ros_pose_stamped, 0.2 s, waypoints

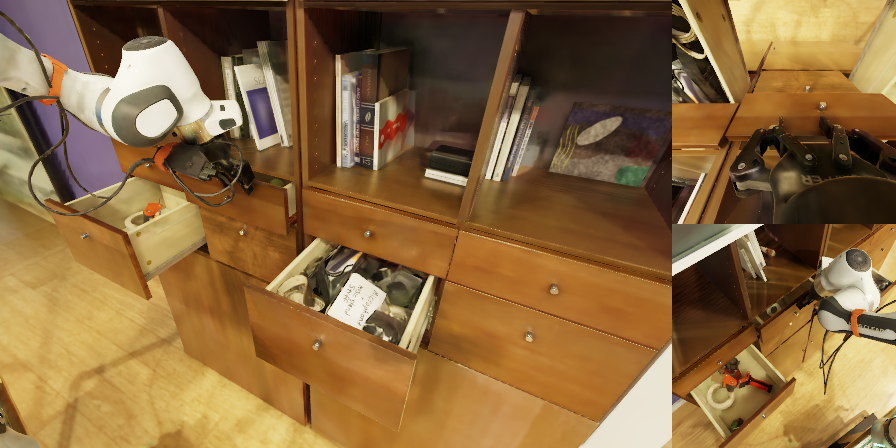R 583 -22 -31, 42 2 -91, -6 100 -1, 67. Camera 101 -595 320, 72 44 -53, 53 -85 2
pose: {position: {x: 0.5835, y: -0.0216, z: -0.0306}, orientation: {x: -0.030, y: 0.976, z: 0.001, w: 0.214}}
gripper: {position: 0.0670}

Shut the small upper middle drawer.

pose: {position: {x: 0.6272, y: -0.0182, z: -0.0299}, orientation: {x: -0.033, y: 0.971, z: 0.008, w: 0.236}}
gripper: {position: 0.0667}
